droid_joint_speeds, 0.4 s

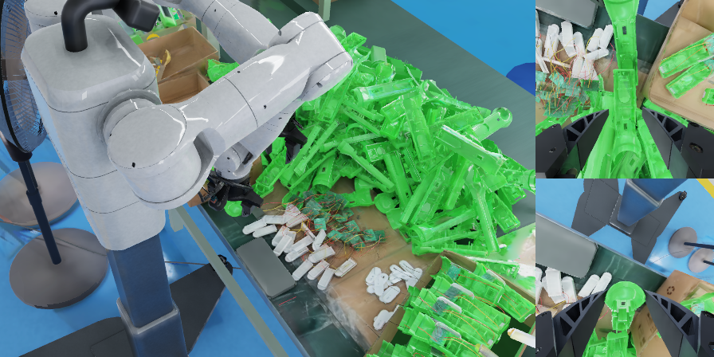R joints 14 -91 -58 -117 -17 9 25, 238 17 79, 7 18 -98, -45 88 13, 53. L joints 1 -65 26 -91 5 -5 -64, 394 73 118, -1 2 -100, -32 95 2, 62. Camera -205 -829 1141, 37 59 -71, 85 -53 0

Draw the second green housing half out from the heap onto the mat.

[0.00, 0.00, 0.00, 0.00, 0.00, 0.00, 0.00, 0.86, 0.07, -0.06, 0.03, 0.04, 0.02, 0.05, 0.02, 0.38]
